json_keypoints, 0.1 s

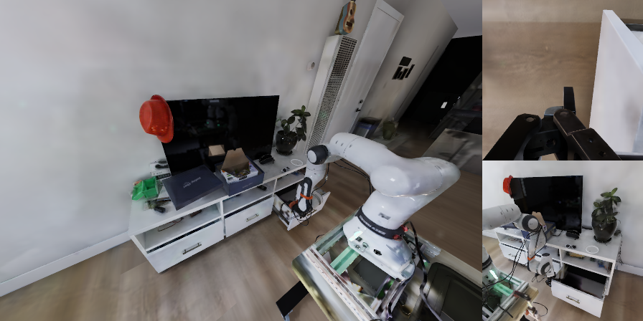R 364 -163 235, -6 -7 -100, 100 2 -6, 56. Camera -24 638 1242, 73 -42 -54, -49 -87 2
{"arm": {"points": [371.1, -155.0, 354.4, 326.0, -164.0, 237.3, 401.4, -162.5, 232.6]}}

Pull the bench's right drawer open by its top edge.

{"arm": {"points": [350.3, -154.7, 367.2, 303.9, -165.5, 250.8, 378.8, -164.0, 245.1]}}
